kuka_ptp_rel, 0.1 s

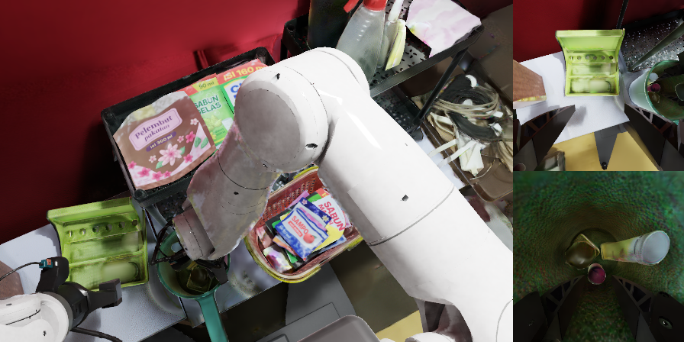R joints -169 102 115 -96 102 18 -2, 301 16 43, 4 11 -99, 100 6 5, 42. L joints 130 57 -86 -137 -136 -8 18, 305 236 180, 33 -9 -94, -26 -96 0, 89. Camera 102 -2 907, 36 -17 -92, -42 -91 0

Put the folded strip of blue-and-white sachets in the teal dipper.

R: PTP_REL {A1 2.46, A2 -0.67, A3 0.83, A4 -2.00, A5 0.41, A6 0.33, A7 0.31}
R: GRIP(42.1)
L: GRIP(89.8)
